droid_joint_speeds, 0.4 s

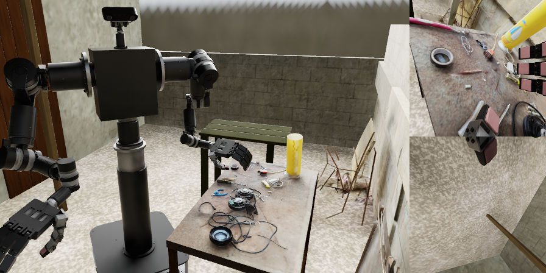R joints 122 -79 -126 -69 -63 63 65, 625 -490 145, 77 13 -62, 14 -99 -4, 117, tips -37 84 167, 68 210 227, 66 239 203, 65 257 170. L joints 121 77 107 74 130 -66 60, 198 586 82, 71 -20 -67, -38 -92 -12, 88, tips -26 -96 159, 5 -189 193, -4 -211 167, -4 -229 137. Torso joints 107. Base. Camera 1667 -322 906, -85 41 -34, 44 90 0

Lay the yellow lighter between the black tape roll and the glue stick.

[0.00, 0.00, 0.00, 0.00, 0.00, 0.00, 0.00, 0.00, 0.000, 0.000, 0.000, 0.000, 0.000, 0.000, 0.000, 0.000, 0.000, 0.000, 0.000, 0.000, -0.21, -0.30, 0.23, -0.18, 0.17, 0.08, -0.24, 0.29, 0.000, 0.000, 0.000, 0.000, 0.000, 0.000, 0.000, 0.000, 0.000, 0.000, 0.000, 0.000, 0.000, 0.000, 0.000, 0.000]
